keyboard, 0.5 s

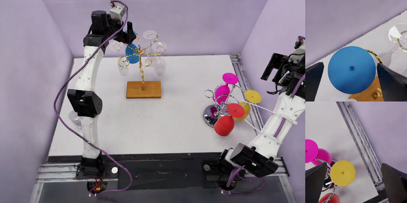R 483 569 471, 34 52 79, 92 0 -40, 90. L -138 600 789, 54 29 79, 83 -3 -55, 88. Camera 954, -2 84 53, 100 2 0

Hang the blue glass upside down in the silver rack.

L> a1 x40
